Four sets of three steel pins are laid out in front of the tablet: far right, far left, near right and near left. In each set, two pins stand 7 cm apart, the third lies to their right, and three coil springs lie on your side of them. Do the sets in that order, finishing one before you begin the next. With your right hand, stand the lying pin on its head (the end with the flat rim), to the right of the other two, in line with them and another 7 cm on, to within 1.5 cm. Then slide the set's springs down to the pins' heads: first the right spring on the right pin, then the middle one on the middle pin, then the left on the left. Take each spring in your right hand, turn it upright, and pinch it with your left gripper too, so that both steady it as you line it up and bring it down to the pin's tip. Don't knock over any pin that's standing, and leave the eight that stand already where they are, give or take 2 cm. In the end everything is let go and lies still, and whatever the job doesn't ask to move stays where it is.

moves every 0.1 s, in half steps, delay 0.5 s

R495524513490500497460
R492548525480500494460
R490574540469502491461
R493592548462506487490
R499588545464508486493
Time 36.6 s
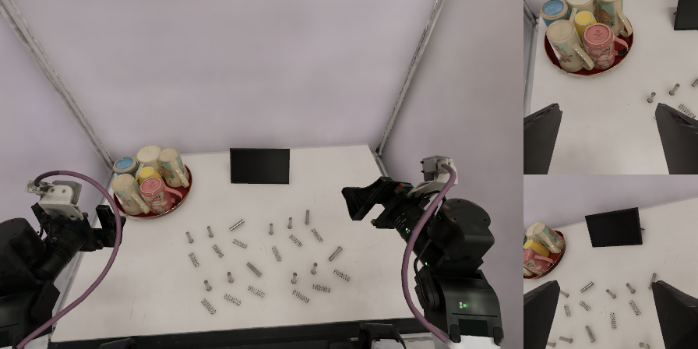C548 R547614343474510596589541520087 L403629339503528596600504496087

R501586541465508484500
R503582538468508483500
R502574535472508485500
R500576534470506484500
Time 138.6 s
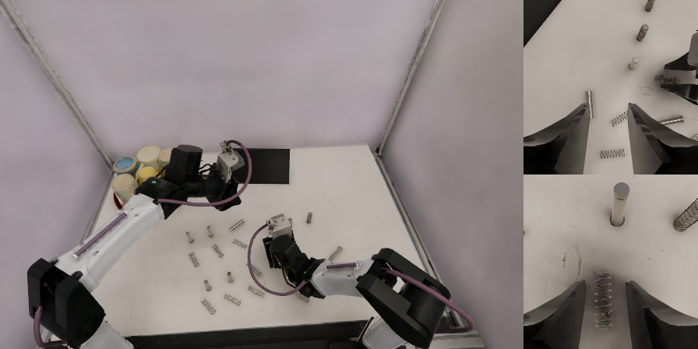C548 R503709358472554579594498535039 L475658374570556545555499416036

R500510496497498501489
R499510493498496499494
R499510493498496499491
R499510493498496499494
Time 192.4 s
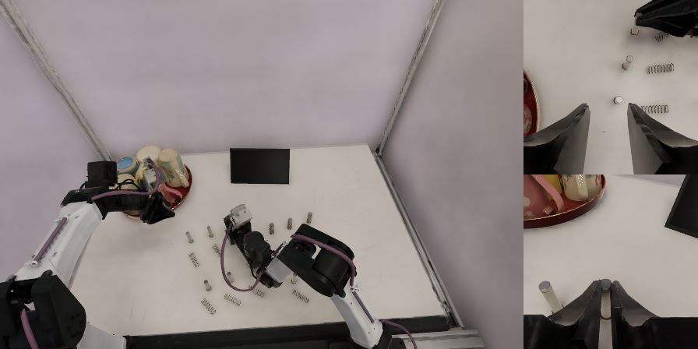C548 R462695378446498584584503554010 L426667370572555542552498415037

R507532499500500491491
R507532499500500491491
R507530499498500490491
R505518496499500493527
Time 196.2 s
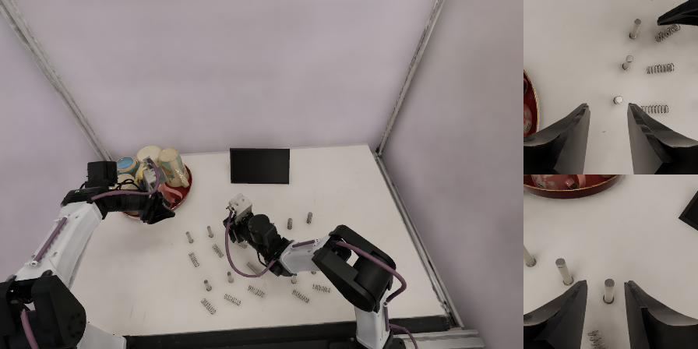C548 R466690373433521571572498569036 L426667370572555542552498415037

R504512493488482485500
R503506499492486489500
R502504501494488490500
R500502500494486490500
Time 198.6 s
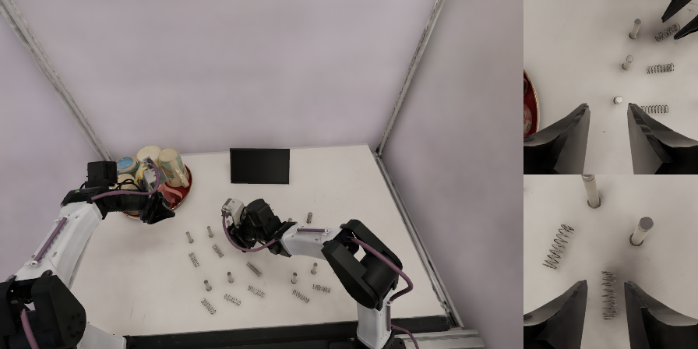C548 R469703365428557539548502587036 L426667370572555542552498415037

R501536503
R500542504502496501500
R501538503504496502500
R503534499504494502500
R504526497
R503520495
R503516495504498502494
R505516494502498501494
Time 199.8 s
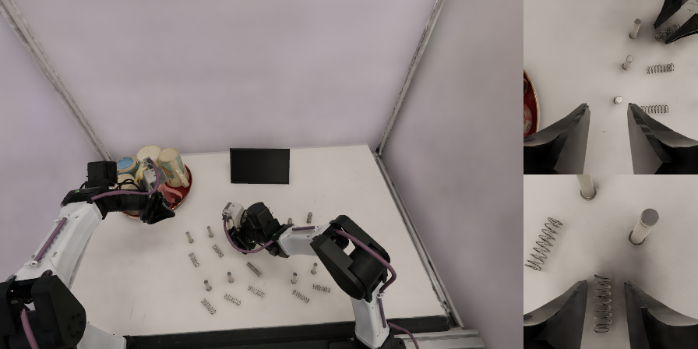C548 R469710366427557537547502588036 L426667370572555542552498415037

R506512492500500500476
R506512492500500500479
R505510494500500500487
R505510494498500499487
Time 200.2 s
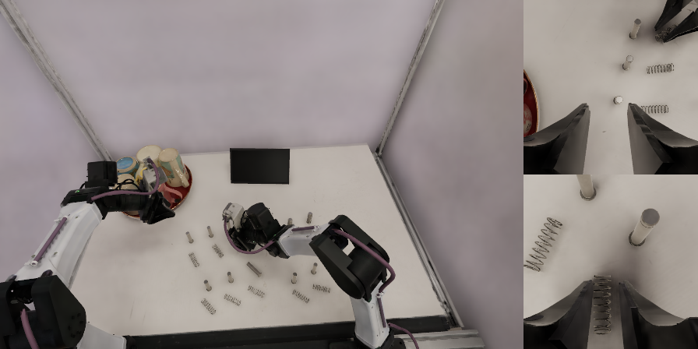C548 R468711366427557538546501589026 L426667370572555542552498415037

R505510494498500499488
R505480494492504498490
R505452496488508498490
R505446496486508497490
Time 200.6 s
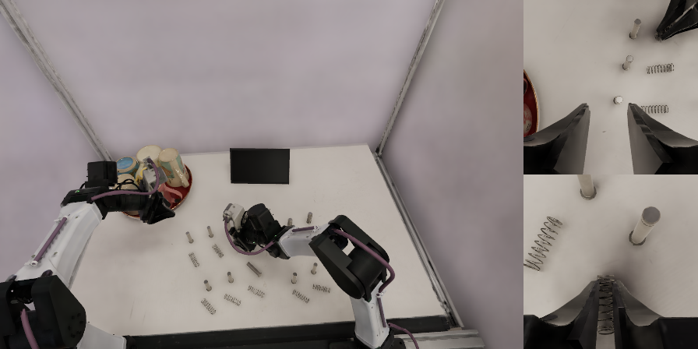C548 R468711366426556538546501589014 L426667370572555542552498415037

R502426501476520499490
R497408510471530503490
R493398519465540507490
R494400520464544508490
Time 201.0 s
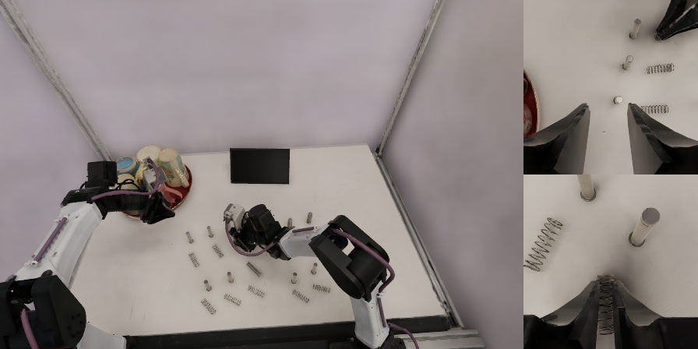C548 R469711366426555538546501589014 L426667370572555542552498415037

R499416515461546507490
R505430512457548505490
R505438512455550504490
R506442514455550504490
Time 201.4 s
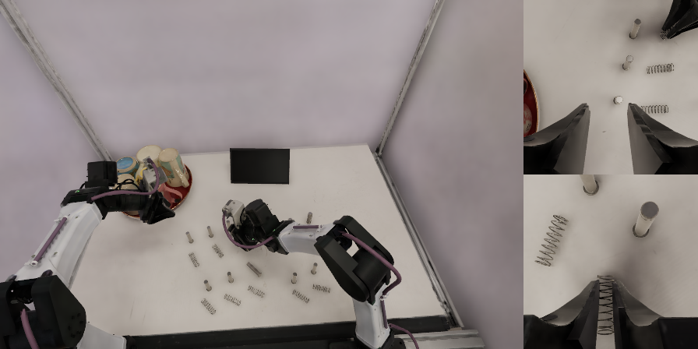C548 R469707365430562535552510585014 L426667370572555542552498415037

R506454514453550503490
R507470513453550500490
R508484511451550499490
R510488507450550497490
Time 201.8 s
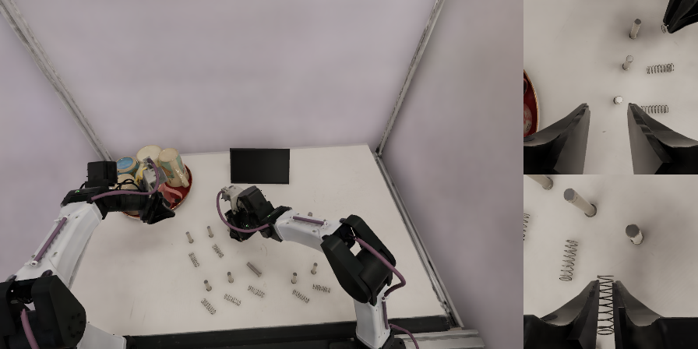C548 R467699367435567536565526571014 L426667370572555542552498415037

R510484507451550499490
R509480509454550498490
R509480509453550500490
R507482508454550498490
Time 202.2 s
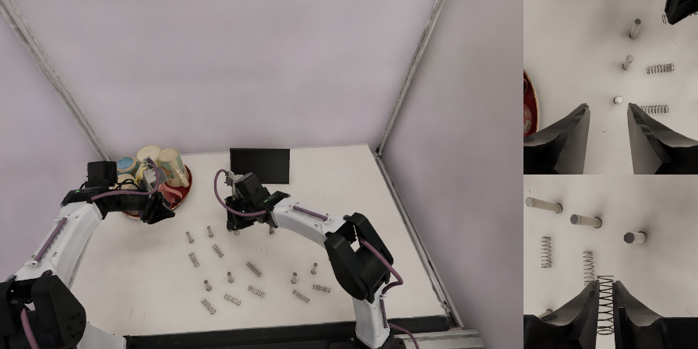C548 R466692369439572535576540551014 L426667370572555542552498415037

R507484508451550499490
R506486505451548499490
R507486504451548499490
R507486499451546499490
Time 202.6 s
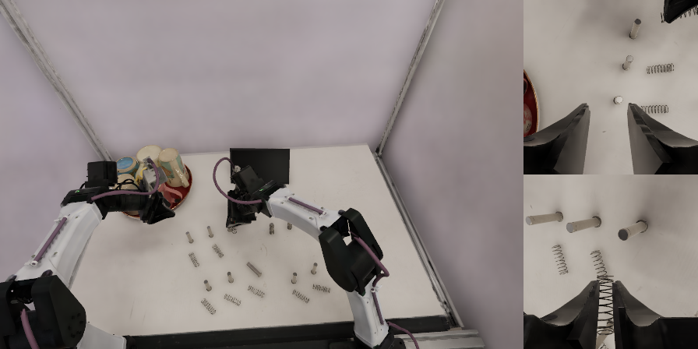C548 R466691370445578530583548528014 L426667370572555542552498415037

R506484497450546501490
R505484496450546501490
R505484496449546503490
R504486497449546503490
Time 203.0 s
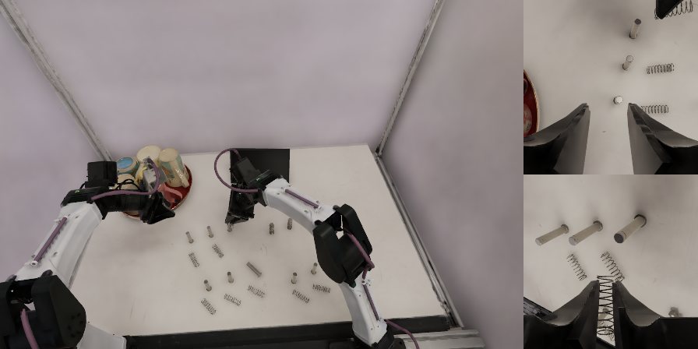C548 R466690373451583525586551500014 L426667370572555542552498415037

R503488495447546502490
R503488495448546500490
R502488492448546500490
R503488490448546500490
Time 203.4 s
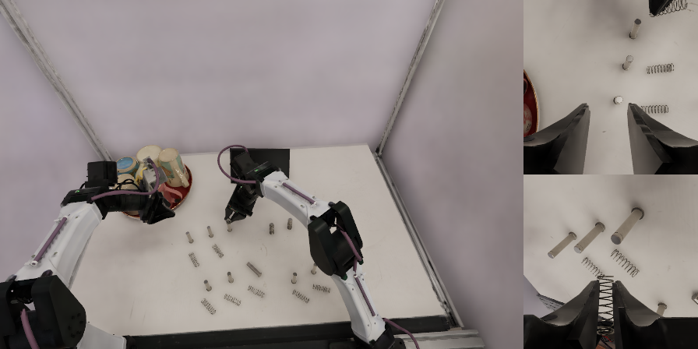C548 R465690375455588516582548470014 L426667370572555542552498415037

R505488491447546502490
R504488493447546502490
R504492493445546501490 L529502506500506500500
R501494494445546501490 L556504513500510500500
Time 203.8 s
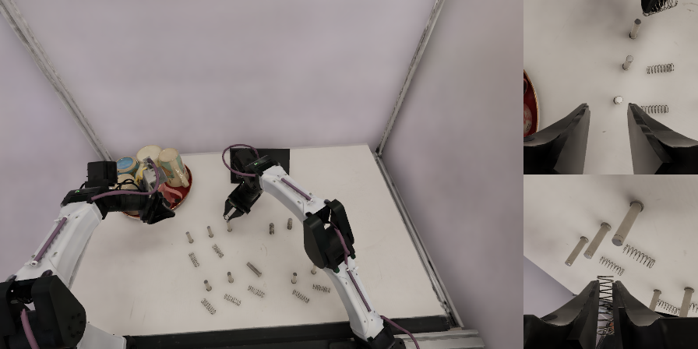C548 R465690377456589507573541445014 L426667370572555542552498415037

R503496490448542500490 L580508519500514500500
R503496490450540501490 L595508525502516501500
R504492488459534501490 L580502528504512502500
R503494490463528501490 L575498534506510501500
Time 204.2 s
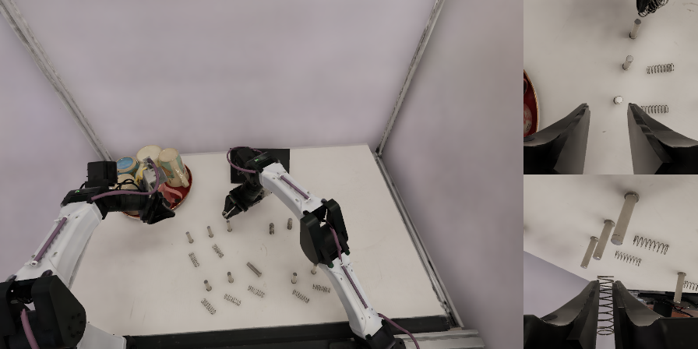C548 R464691378455589498559528425014 L426667370572555542552498415037

R501496489469526500490 L577498538506510501500
R501502489471522499490 L572500535506510501500
R504502488478516500490 L571504532506510501500
R506500489480510499490 L561506530506506501500
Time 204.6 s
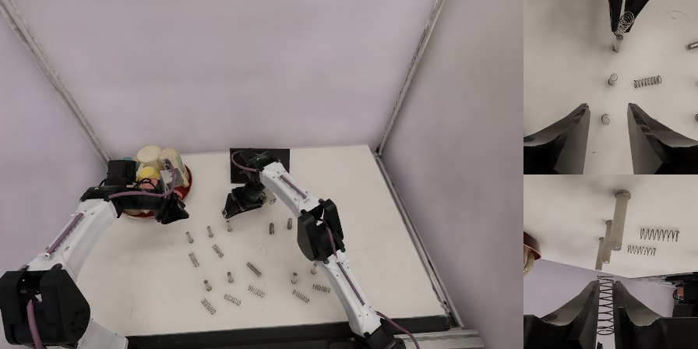C548 R464693379452587489544512411014 L438670371576556534544495410037

R506500489485508499490 L553504528508504502500
R504490493489506499490 L548502525509504500500
R505486491491506500490 L537498524509502500500
R505486491492504498490 L528496524507500499500
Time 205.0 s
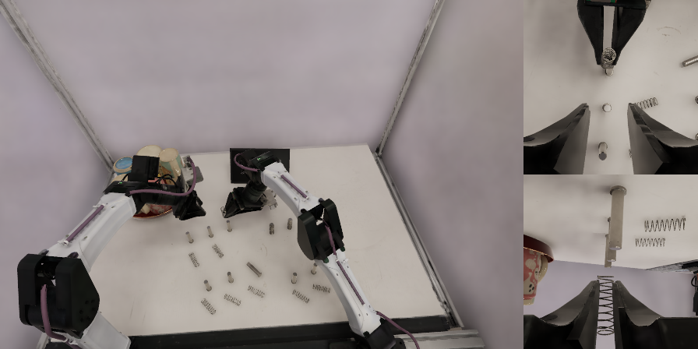C548 R463693379450585485534504406014 L450672374578556528537495407037

R505486491492504498490 L524498524507500499500
R505488491494502499490 L521498520507500499500
R503490495 L522500518506500501500
R504496497 L523500516506500501500
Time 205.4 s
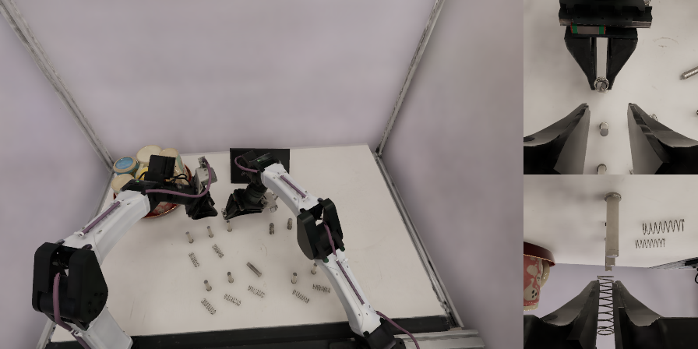C548 R463695379450585483532500405014 L457676376579556524533495406037

L523502516506500501500
L519500516506500501500
R499496502 L515496515507500499500
R496496503 L511492514506498501500
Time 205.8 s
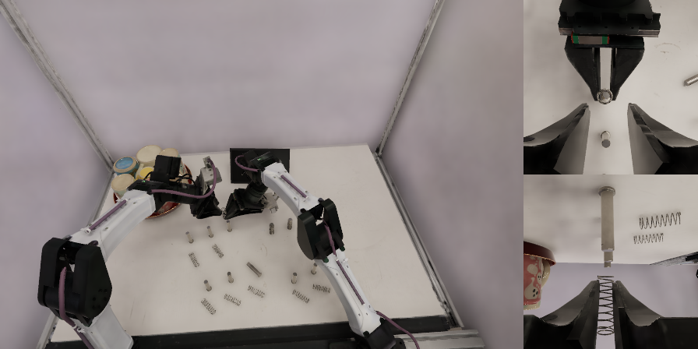C548 R464694378450585481531497405014 L460677377579556524532495405037

R496496503 L510490512507498499500
L508492511506498501500
R500506500 L509492509506500501500
R501508498 L507494508
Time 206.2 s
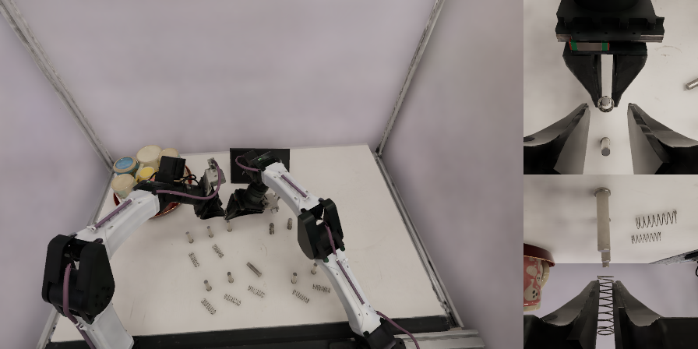C548 R464694377450584480530496405014 L462679378579556523531495405037

R501508498 L503494506
R501508498 L501494507
R501508498 L500498504
R501508498
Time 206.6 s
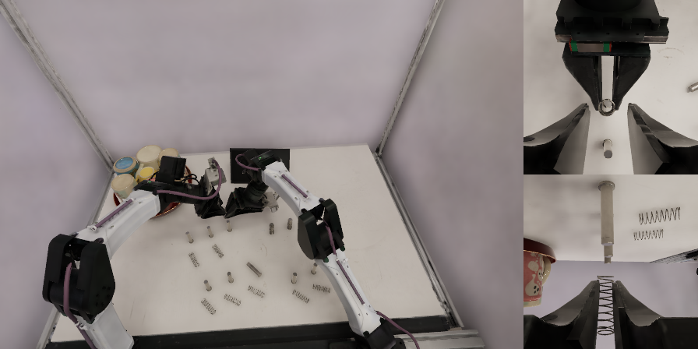C548 R464693378449584482530497405014 L463679379579556524532496405037

R501508498
R501506498
R501508498
R501506498
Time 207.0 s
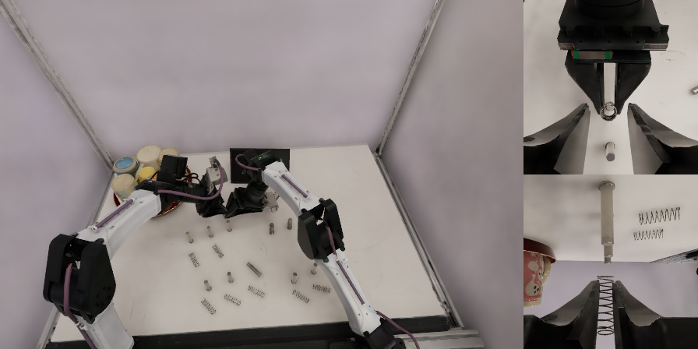C548 R464693378449584482530497405014 L463678379579556525532498405037

R500504500
hold
hold
hold
R499496502
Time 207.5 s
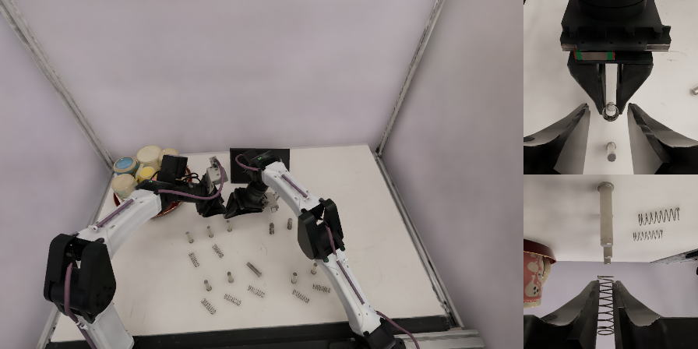C548 R464693378450584481530497405014 L463678380579556525532498405037

R499496502
R499496502
R499496502
R499496502
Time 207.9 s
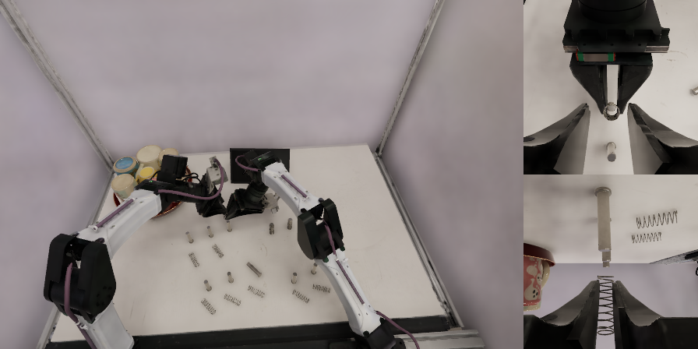C548 R464694378450584480530496405014 L463678380579556525532498405037

R497496501
R499496502
R501500503 L499510497
R505504503 L502520496
R505504503 L501526498501500498500
R504504500 L500532496
R504494502 L500536491
R504492502 L500530491
R504492500 L500524491497500501494
R504492500 L498522490497500501494
R504492500 L499522488496500500491
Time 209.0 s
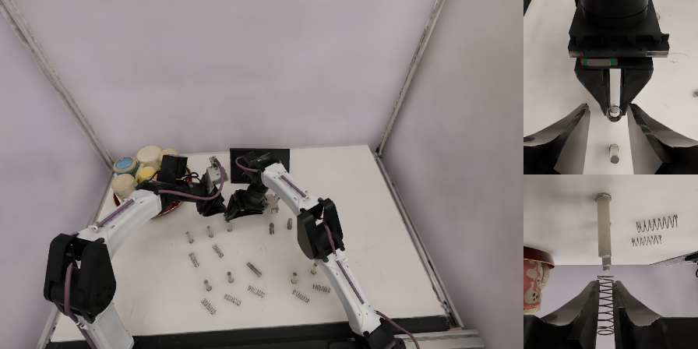C548 R464695378450585480530495405014 L464678380579555526532500405037

R504488502 L499522488496500500495
R502486501 L499520488495500502491
R500486500 L498516490496500500494
R498486499 L499508493497500501488
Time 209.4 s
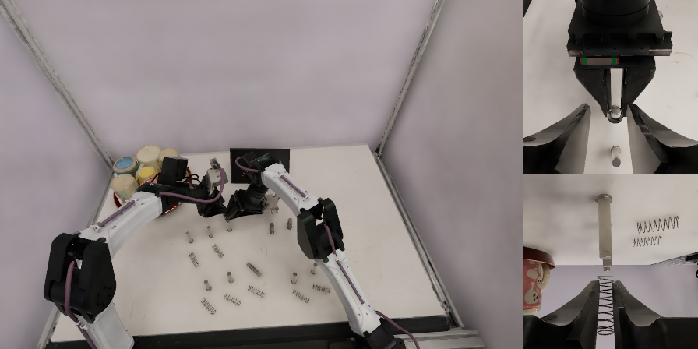C548 R464696378450585480530495405014 L464679381580554527532501405034

R498486499 L500504496497500501491
R498486499 L501500498500500500494
R499488497
R499488497
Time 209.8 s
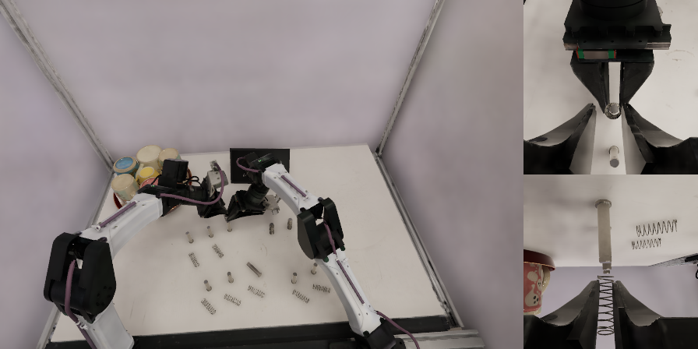C548 R465697378451585480530495405014 L463681380579555527532500405026

R498488499
R498496499 L498504499
R496502498500500500490 L498512499
R496508498 L498518499
